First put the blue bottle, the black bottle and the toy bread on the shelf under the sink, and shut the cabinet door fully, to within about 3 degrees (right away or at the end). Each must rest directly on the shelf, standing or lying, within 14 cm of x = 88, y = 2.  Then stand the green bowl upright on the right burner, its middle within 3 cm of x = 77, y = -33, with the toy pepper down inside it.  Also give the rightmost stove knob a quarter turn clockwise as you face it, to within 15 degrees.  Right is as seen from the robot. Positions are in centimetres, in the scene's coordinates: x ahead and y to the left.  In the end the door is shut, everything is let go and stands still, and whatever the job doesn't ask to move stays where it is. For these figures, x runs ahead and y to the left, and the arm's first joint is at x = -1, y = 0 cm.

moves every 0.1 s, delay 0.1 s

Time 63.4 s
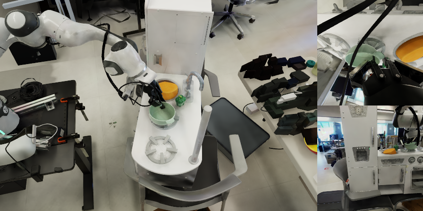C551 R511715426551584483510514598032e367644471

R504497501500500497469
R504498500500500498479
R502499500500500498488
R501500501501500499494
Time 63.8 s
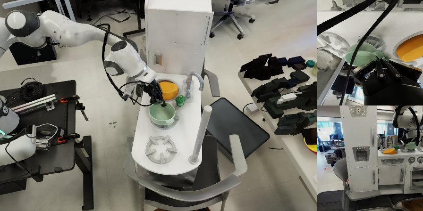C551 R512714426552583482510514598006e367644471

R500500501501500500494
R500500501501500500494
hold
hold
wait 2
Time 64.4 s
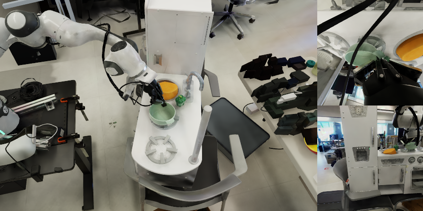C551 R512714426553583483511514598006e367644470

R500493501
R500486501
R500476501
R499466501
R498470499
R495479498
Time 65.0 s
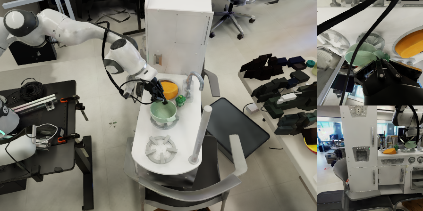C551 R513710427554582484510513599006e367642470

R493489499
R492496498499500503494
R492498498499501504494
R492498498499501504494
